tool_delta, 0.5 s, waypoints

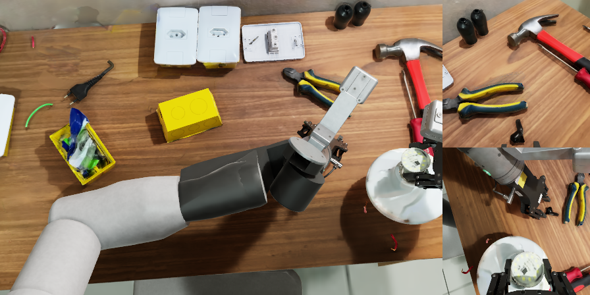R 303 779 202, -48 87 15, 29 0 96, 42. L 196 913 288, 35 82 47, 81 -1 -59, 37. Camera 952, 0 96 28, 100 0 0

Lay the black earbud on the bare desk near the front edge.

R500500500500500500458 L501497529502499500499
